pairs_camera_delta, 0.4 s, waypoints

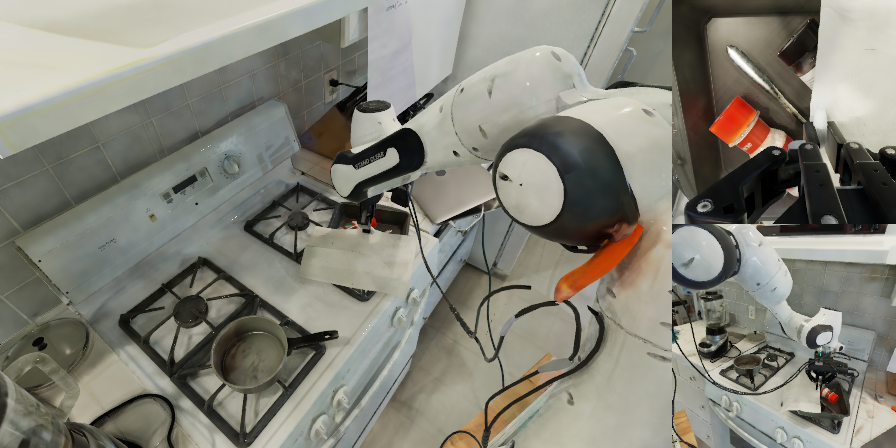R 82 8 952, 3 69 72, -27 70 -66, 9. Camera 786, -1 -71 -71

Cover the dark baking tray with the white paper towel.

position x=+19 y=-52 z=+63 rotation rx=-1.5 ry=-1.6 rz=-0.1 grip=-8
